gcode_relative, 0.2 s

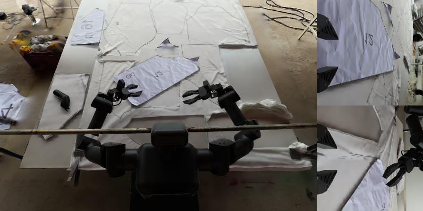R 497 -153 81, -1 87 -50, 100 1 1, 43. L 597 185 70, 56 -67 -49, -78 -62 -6, 55. Camera -194 37 1166, 51 0 -86, -1 -100 0

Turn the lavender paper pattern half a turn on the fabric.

T1 G91 G1 X0.0 Y0.0 Z0.0 A0.0 B0.0 C0.0 S44.0
T2 G91 G1 X1.7 Y-20.6 Z-0.9 A-0.4 B0.2 C-0.6 S52.9
